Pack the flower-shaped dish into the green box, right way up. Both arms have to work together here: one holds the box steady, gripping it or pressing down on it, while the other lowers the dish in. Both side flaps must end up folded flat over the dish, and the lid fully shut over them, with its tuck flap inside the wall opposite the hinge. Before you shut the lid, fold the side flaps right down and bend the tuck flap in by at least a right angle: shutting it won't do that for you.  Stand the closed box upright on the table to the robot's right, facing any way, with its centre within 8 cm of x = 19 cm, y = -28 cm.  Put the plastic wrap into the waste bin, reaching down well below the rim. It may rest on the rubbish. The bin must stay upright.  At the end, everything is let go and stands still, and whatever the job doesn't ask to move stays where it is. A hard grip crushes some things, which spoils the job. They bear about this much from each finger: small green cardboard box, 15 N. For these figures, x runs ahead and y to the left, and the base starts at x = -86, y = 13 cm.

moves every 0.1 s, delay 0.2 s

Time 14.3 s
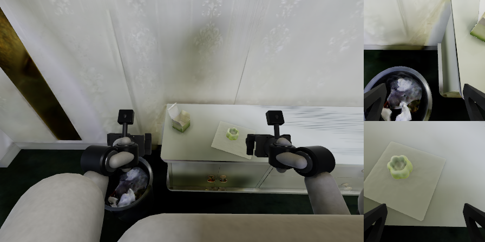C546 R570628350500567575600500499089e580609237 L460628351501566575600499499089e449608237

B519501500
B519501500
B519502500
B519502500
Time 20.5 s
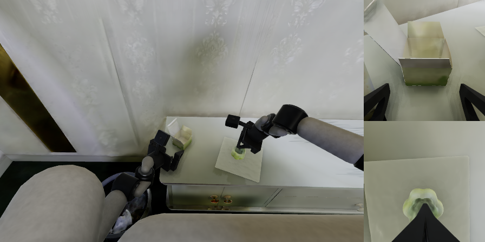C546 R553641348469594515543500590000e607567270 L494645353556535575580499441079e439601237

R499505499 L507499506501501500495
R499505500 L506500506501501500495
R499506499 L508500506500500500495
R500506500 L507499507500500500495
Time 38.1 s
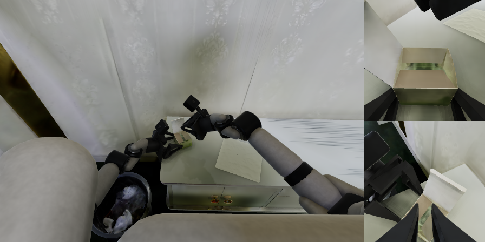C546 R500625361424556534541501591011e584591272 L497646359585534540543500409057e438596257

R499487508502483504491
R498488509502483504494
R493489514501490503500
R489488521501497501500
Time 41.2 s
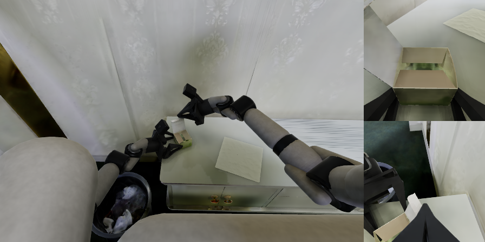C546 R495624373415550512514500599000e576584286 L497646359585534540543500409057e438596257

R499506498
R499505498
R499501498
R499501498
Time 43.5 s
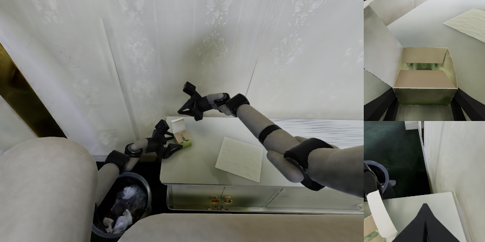C546 R495631383415551512515500599000e565579293 L497646359585534540543500409057e438596257

R501486484
R506480482
R514486482
R514494480
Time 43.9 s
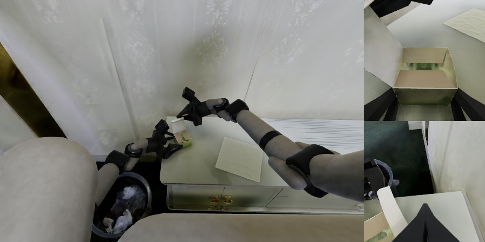C546 R495629378414549512513499599000e569582290 L497646359585534540543500409057e438596257

R511498479
R506499488
R505499491
R503498490
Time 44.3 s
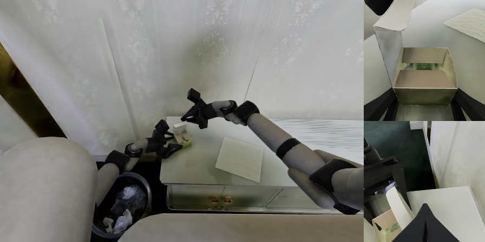C546 R499628371414550512514499599000e578584284 L497646359585534540543500409057e438596257

R504500488
R503502491
R502501494
R501501495
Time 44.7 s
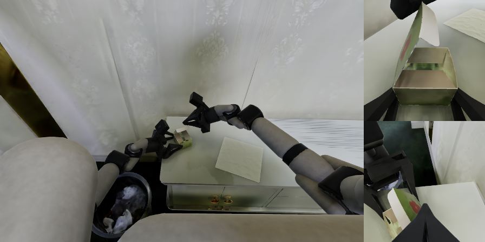C546 R501629367415550512514499599000e581586281 L497646359585534540543500409057e438596257

R501501495
R501501494
R500500495
R500498497
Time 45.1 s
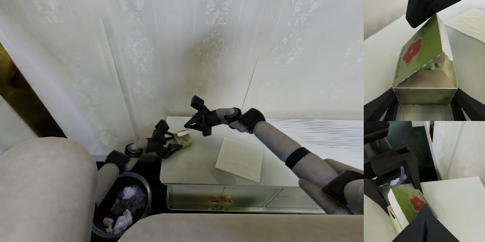C546 R502631365415551512514500599000e583586279 L497646359585534540543500409057e438596257

R498496499
R498495501
R498495501
R498495501
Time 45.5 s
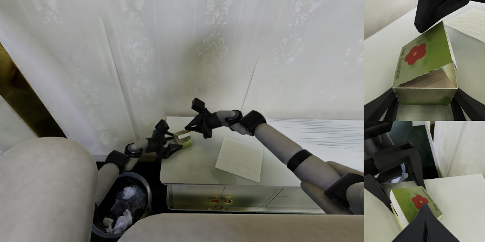C546 R503632364415551512514500599000e583587278 L497646359585534540543500409057e438596257

R498495501
R498495501
R499496500
R499497500
hold
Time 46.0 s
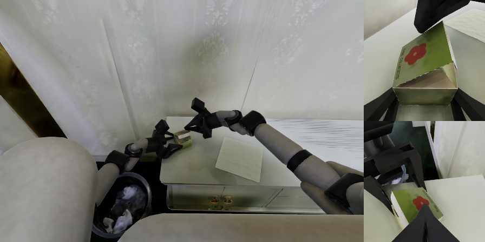C546 R502631364414550512514500599000e583587278 L497646359585534540543500409057e438596257

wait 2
R502505497
R503510494501500500500
R502508494
R501510493
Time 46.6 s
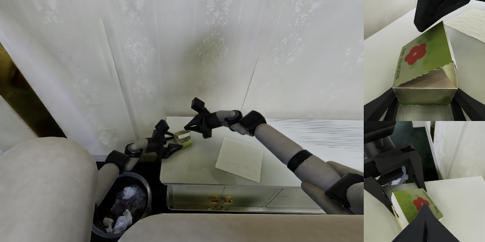C546 R502631363414550513514499599000e584587277 L497646359585534540543500409057e438596257

R501510496
R501508497
R501508498
R500508498
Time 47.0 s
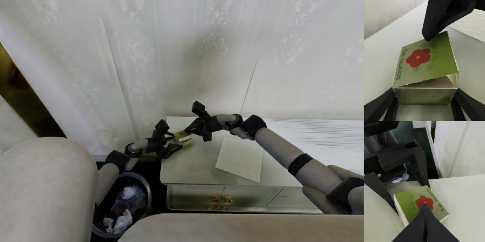C546 R502634362414549513514499599000e584588276 L497646359585534540543500409057e438596257

R500509498
R498507498
R498506499
R498505499
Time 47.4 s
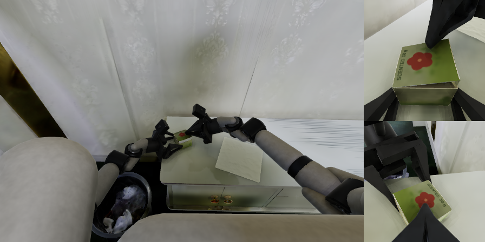C546 R503636361414549513514499599000e583588276 L497646359585534540543500409057e438596257

R499503499
R499502499
hold
R499502499
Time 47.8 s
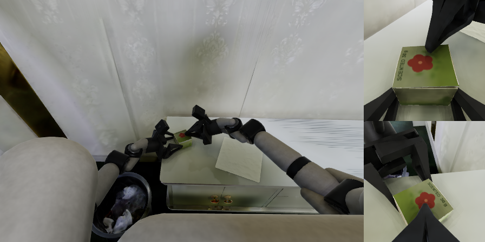C546 R502637361414549513514499599000e583589276 L497646359585534540543500409057e438596257

R499502499
hold
hold
hold
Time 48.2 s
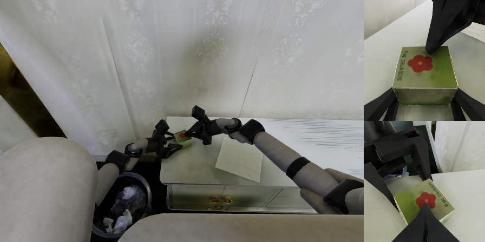C546 R502638361414550513514499599000e583589275 L497646359585534540543500409057e438596257

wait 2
R501494501499508499514
R501488501499515497512
R499488497498517496523
R499493498497517496514
R500498497495518497520 L500499500500500500533
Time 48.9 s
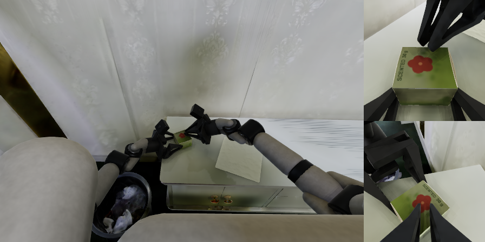C546 R502635362420553528531498595016e584590272 L497646359585534540543500409057e438596257

R499499496495518497514 L500499500500500500533
R497500496495517497519 L499500500500500500521
R494498496496517498513
R494498497496517498520 L492497496
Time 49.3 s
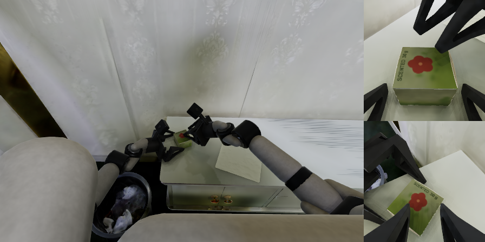C546 R503635362434560545555500583041e582594268 L497646359585534540543500409088e437596257

R494499496495517498514 L483495492
R494498497496514498520 L475492489
R494497497497510499514 L475491489
R496498498497508499508 L481491490
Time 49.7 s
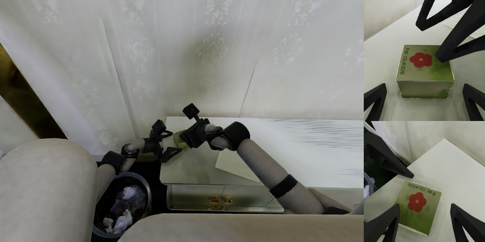C546 R503636362449565556574500567065e574599265 L492644357585534540543500410089e434595255

R497499498498507500500 L485492492
R498498498498505500500 L488494494
R499499498498505499513 L490495495
R499498500499506499513 L493494496
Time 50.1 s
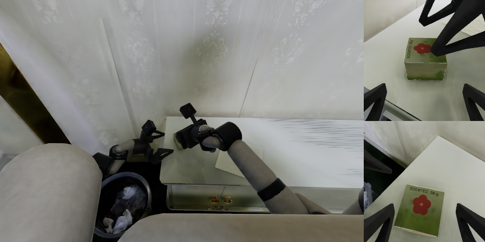C546 R501636361455567559580501560072e568602264 L485642354585534540543500410089e430592251

R499498500499506499507 L494493497
R500499498498506499500 L493494497
R500499499498505499500 L493495497
R500499499498505499500e479505492 L493495496
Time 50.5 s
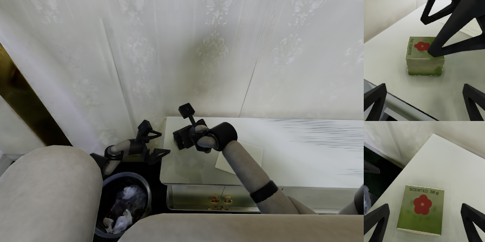C546 R501635361462569562585500552084e563604263 L483640353585534540543500410089e428591250

R501499500499504499500e481505492 L495495497
R497500497 L497497499
L499498500
L500498500
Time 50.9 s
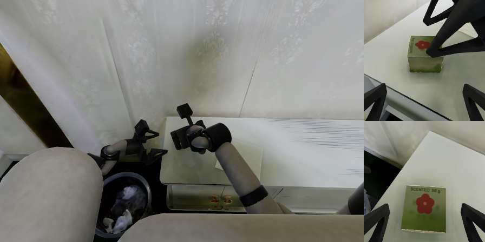C546 R500636360466570563588500548084e557605261 L481639352585534540543500410089e426590249

R501498500 L499498500
R501498501 L500498500
L499498500
L499498500
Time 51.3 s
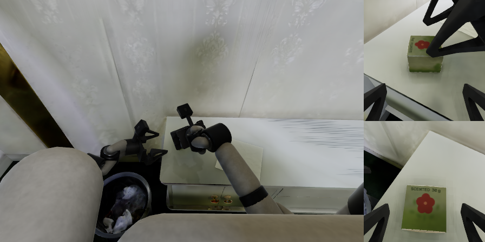C546 R500636360466570563588500548084e557606261 L481639352585534540543500410089e426590249

hold
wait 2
R499509502500504500495
R498518503500508499495
R497523502499506500495
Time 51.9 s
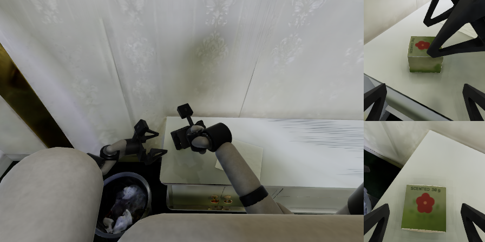C546 R500636361466570563588500547083e556606260 L481639352585534540543500410089e426590249

R498523502499502500495
R501511504501501500495e491501495
R499502501501500500495e492501495
R496498499500500502495
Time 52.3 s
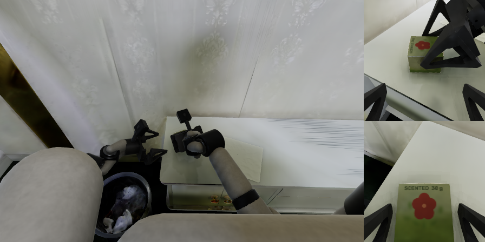C546 R501645362471571564591499542074e552606259 L481639352585534540543500410089e426590249

R497497500500500501495
R498497500500500501495
R498498500501500501495
R498499500501500500495
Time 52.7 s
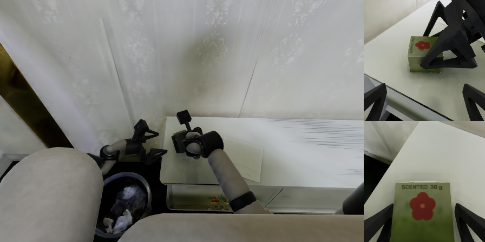C546 R500645362471571564591500542067e551607258 L481639352585534540543500410089e426590249

R499500499500500500495
R500499500500500500495
R500500500500500500495
R500500499500500500495
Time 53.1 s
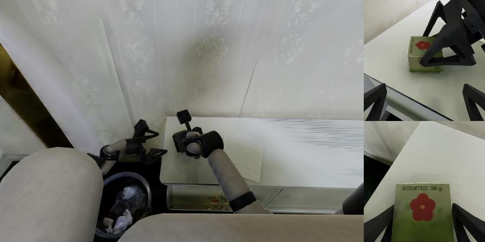C546 R500645362471571564591500542060e551607258 L481639352585534540543500410089e426590249

R500499500500500500495
hold
hold
hold
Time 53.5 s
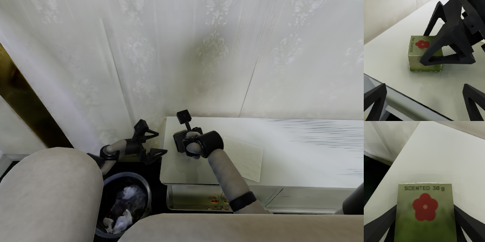C546 R500645362471571564591500542056e551607258 L481639352585534540543500410089e426590249

R500489500
R500479500
R513474501
R523475500
R521483500e508501497
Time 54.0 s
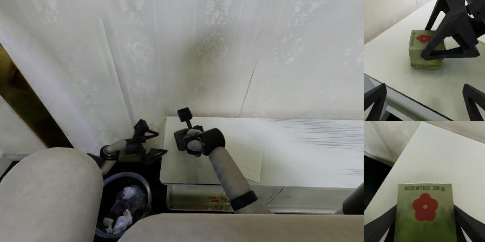C546 R501639362470571564591501541056e552607258 L481639352585534540543500410089e426590249

R526495500e510501494
R532499499500501500500
R540502498
R524503497
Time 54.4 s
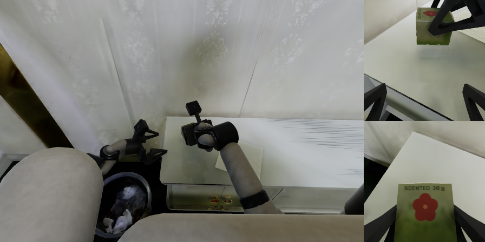C546 R512634362470569566591500541056e556607257 L481639352585534540543500410089e426590249

R522501497
R529499498499500500500
R540500498
R523502497
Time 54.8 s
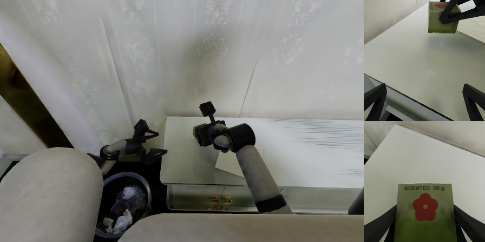C546 R524634362471570566592500540056e563607254 L481639352585534540543500410089e426590249

R521502497499500501500 L506498498500504502500
R529500498 L512497496500508505500
R540499499500502499500 L516497494500510506500
R523499499 L511497496500506504500
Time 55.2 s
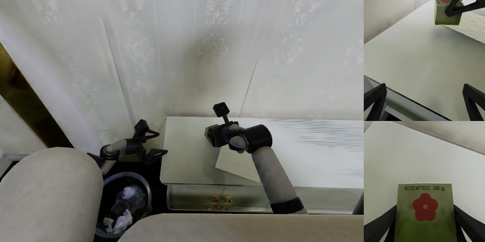C546 R536635361472571565592501539056e569607252 L483638351586536536538501408089e426590249

R519499498 L511499496500507504500
R528499498 L515500493500510506500
R540499499 L518498494500511506500
R522499498 L512497497500507504500
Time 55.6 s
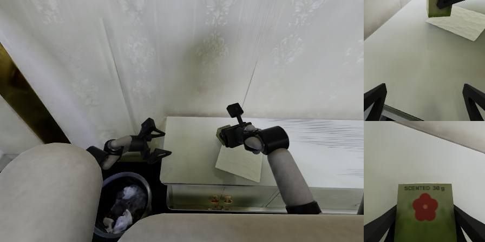C546 R548635361473571565592500538056e574606249 L488637349587541526527503404089e425588252

R519499498500500501500 L512497497500507504500
R527497499 L516499494500510506500
R539498500e522491494 L519497493500511506500
R522499499e517492497 L513496497501507504500
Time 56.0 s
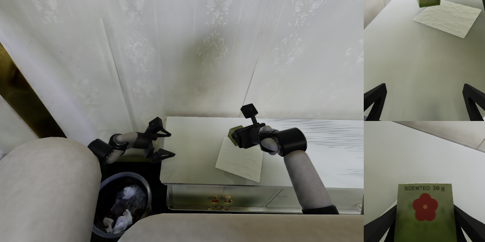C546 R559635360473571566593501537056e580605247 L492637346587547515515504401089e425586256

R522500499 L514496497501507504500
R531499499500501500500 L517498494500509505500
R540500499 L521495494500511505500
R522501498 L514495498500507503500
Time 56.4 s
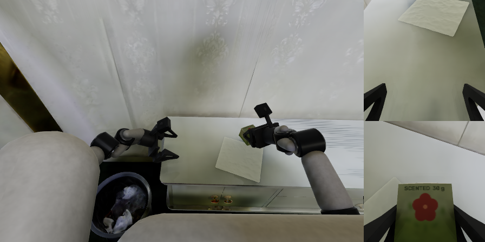C546 R571634360474570567593500537056e585603245 L497636344585553506504505400089e425584259

R521501498 L513496498500507504500
R528500499500500501500 L516498494500510506500
R540500499 L520496494501511506500
R523500498 L513496498501507503500
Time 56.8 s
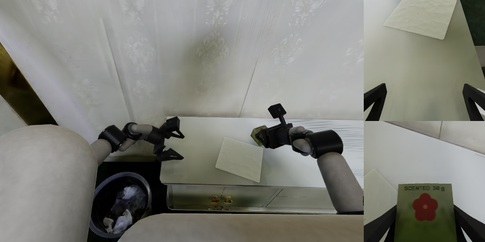C546 R582634360474570567593500536056e589601243 L503635342581558495491504400089e426583263

R521500498499500500500 L513497497500507503500
R528500499 L516498495500510505500
R539499500500501499500 L519497495500511506500
R525499499 L511498498500506504500
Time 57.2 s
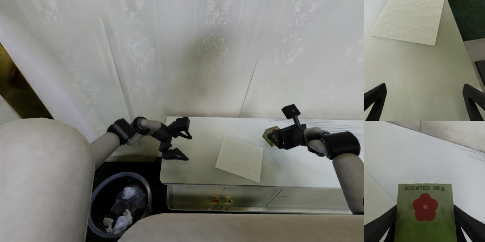C546 R593635359474570566593500536056e593599242 L508633340577563486478504402089e428582268

R521499500 L513499497500507505500
R528501500501500501500 L517501494500511507500
R534502500 L520498494500511506500
R518511500 L525499495502506506495
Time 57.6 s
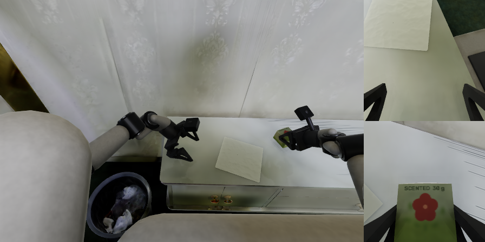C546 R605637358476570567594500534056e595597242 L513633337569568476466501406089e432581272

R504519502 L531504491503502507495
R501513502 L525502492502501504495
R500510501 L526501493503501503495
R502507502 L528505495504500506495
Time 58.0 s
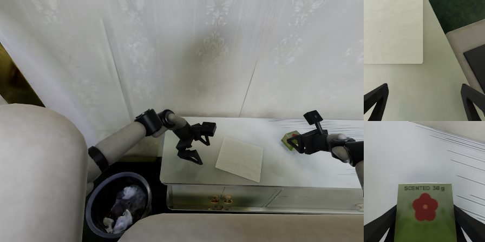C546 R610643357475571566594502534056e596596243 L523634333562573473460499408084e436581276

R501505503 L529503491503501504495
R501503501 L531500492503501504495
L531504494504500507495
L528503492503501504495
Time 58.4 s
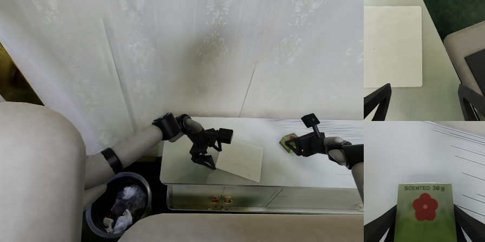C546 R610644358475570567594501534056e595597243 L531637331556579476462499408076e441583279

L525501494503501503495
L519505498503499505495
L523505493502501504495
L520502495502501503495
